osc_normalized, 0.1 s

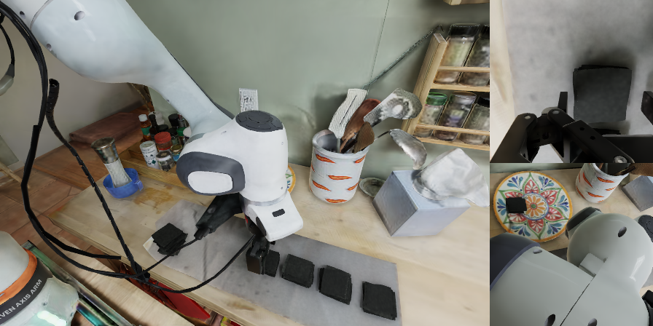R 319 -386 26, 0 0 -100, 99 12 0, 76. Camera 34 -536 524, 68 44 -58, 49 -87 -7

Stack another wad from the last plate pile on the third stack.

[0.003, -0.001, 0.002, 0.000, 0.000, 0.000, -0.71]
